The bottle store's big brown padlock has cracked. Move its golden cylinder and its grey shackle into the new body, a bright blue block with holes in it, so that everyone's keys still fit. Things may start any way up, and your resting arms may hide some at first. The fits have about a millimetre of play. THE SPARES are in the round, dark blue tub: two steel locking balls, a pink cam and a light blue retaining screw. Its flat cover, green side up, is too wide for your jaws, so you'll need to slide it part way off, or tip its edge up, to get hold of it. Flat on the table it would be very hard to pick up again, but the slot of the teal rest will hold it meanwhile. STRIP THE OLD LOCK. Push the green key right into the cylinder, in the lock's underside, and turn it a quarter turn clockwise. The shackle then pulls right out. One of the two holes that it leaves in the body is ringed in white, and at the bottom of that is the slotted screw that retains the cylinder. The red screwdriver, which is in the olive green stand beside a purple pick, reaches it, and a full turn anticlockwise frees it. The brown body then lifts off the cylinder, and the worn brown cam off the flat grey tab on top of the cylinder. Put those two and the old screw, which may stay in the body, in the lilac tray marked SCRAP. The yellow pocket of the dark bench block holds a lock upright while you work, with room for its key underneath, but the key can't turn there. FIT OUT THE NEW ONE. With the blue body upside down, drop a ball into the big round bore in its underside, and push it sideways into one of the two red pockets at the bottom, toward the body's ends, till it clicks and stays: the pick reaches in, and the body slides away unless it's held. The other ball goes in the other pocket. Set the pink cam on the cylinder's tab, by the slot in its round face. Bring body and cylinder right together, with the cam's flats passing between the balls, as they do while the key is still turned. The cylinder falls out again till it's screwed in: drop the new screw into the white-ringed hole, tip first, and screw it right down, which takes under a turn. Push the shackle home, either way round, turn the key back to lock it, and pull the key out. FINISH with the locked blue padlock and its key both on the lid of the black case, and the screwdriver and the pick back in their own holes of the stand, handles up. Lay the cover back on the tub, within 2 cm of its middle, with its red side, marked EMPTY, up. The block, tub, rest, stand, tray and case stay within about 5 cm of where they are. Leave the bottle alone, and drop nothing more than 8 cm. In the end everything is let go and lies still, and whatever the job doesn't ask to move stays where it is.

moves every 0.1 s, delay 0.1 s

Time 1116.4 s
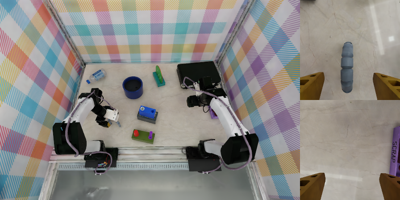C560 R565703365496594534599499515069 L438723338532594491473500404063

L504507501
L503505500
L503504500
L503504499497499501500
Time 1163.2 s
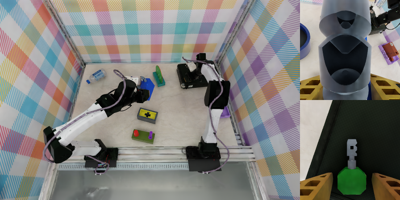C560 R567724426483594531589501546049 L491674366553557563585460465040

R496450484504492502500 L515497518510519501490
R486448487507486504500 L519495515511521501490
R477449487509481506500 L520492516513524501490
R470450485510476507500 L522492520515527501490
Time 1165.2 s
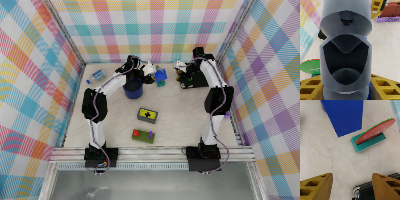C560 R536694406440577520510483598049 L509692404583551524516519403040

R476465485508488507500 L510515494501515498490
R479468489507491507500 L508513491499514498490
R481470491507493507500 L508511489498512497490
R481472492506494507500 L508509489497512497490
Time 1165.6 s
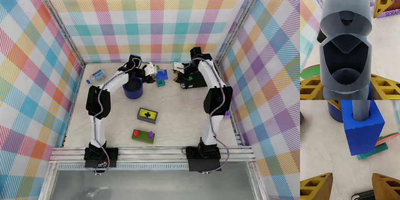C560 R532693404438576517503480598049 L510696407583551520508525404040

R482475493506495507500 L507509489496511497490
R482477493506495506500 L507509490496511497490
R482478494506496506500 L506510488495510497490
R485476495506496506500 L505509486494509497490
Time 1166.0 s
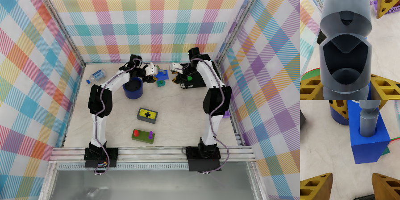C560 R530694403437576516501480598049 L511698409584551519504529404040

R488474495506497506500 L504507484493509497490
R490472495505497506500 L504505484493508497490
R490473495505497506500 L504504483493507497490
R490473494505497506500 L504504483492507497490
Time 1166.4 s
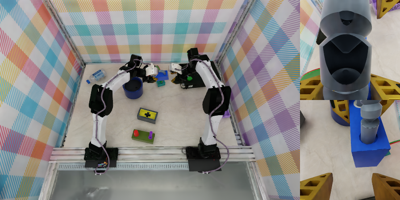C560 R529694403437576516501479598049 L511699409584551518503530405040

R490473494505497506500 L504505483492507497490
R491475495504498505500 L504504485493506497490
R493480497503498504500 L503503488494505497490
R496488499502499503500 L503502491496504498490
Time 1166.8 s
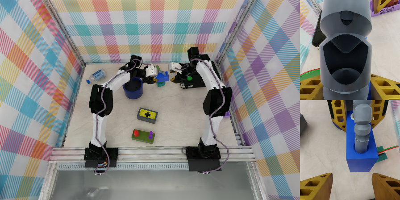C560 R527689402433572518499476597049 L512699406585550513499526403040

R499495500 L502502494497503498490
L501502497
hold
hold
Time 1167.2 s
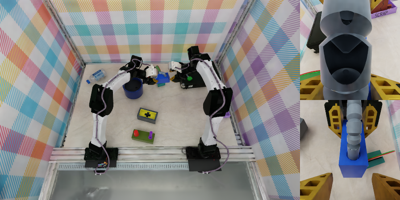C560 R526688402432571518499475597049 L512700405587549509497523403040

hold
hold
R501500500500501499540
R501500500500501499540
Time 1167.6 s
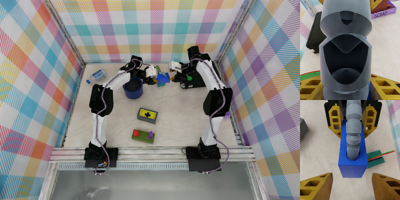C560 R526688402432571518499475597069 L512700405587549509497523403040

R501500501500501499523
R501501501
R501502501
R501502501
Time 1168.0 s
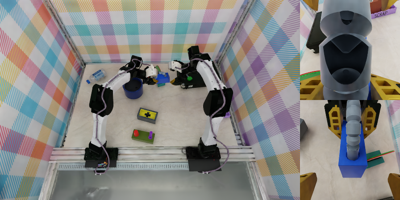C560 R526687402432571518500475597091 L512700405587549509497523403040

R501502501
R501502501
R494508503501500500500
R488513504502499501500
R483517505
R487516504
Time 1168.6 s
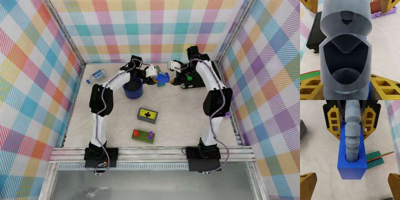C560 R524689402431571518499475597091 L512700405587549509497523403040

R489514505
R492514506
R492516505
R491516505
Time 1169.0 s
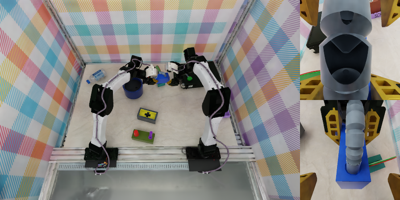C560 R521690402431570519499473596091 L512700405587549509497523403040

R491517505
R492519505
R493522504
R494522504
